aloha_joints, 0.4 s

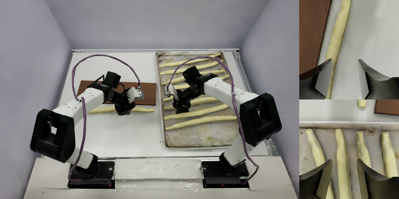R joints 23 99 68 -46 -37 -64, 282 -96 88, -7 62 -78, 100 6 -5, 46. L joints -19 88 57 -36 29 50, 284 145 85, 15 -58 -80, -96 -26 1, 47. Camera -109 45 859, 50 -1 -87, -1 -100 1
[-0.339, 1.539, 0.991, -0.636, 0.513, 0.870, 0.55, 0.409, 1.725, 1.193, -0.800, -0.641, -1.125, 0.54]

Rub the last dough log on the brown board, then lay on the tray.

[-0.077, 1.558, 1.057, -0.911, 0.667, 1.281, 0.54, 0.553, 1.807, 1.253, -0.520, -0.671, -0.827, 0.55]
